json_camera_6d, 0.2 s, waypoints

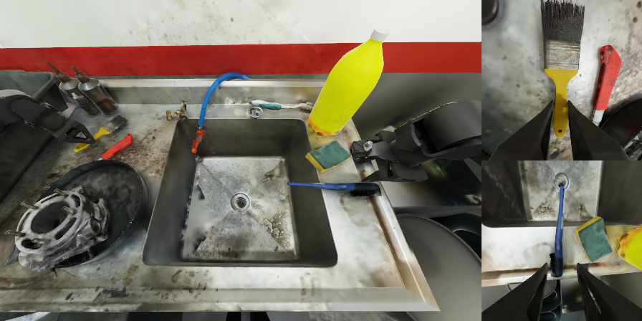R 301 24 399, -15 42 90, 3 -90 43, 46. L -515 -71 560, 20 41 89, 85 38 -37, 23. Base. Camera 768, 0 -50 -86
{"right": {"position": [0.301, 0.024, 0.399], "rotation": [-0.989, -0.093, -0.117, 0.034, -0.902, 0.430], "gripper": 0.046}, "left": {"position": [-0.515, -0.071, 0.560], "rotation": [0.487, -0.831, 0.269, 0.850, 0.379, -0.366], "gripper": 0.023}, "base": [0.000, 0.000, 0.000]}

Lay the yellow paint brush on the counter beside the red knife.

{"right": {"position": [0.301, 0.024, 0.399], "rotation": [-0.989, -0.093, -0.118, 0.033, -0.902, 0.430], "gripper": 0.046}, "left": {"position": [-0.516, -0.070, 0.567], "rotation": [0.491, -0.832, 0.258, 0.848, 0.388, -0.361], "gripper": 0.000}, "base": [0.000, 0.000, 0.001]}
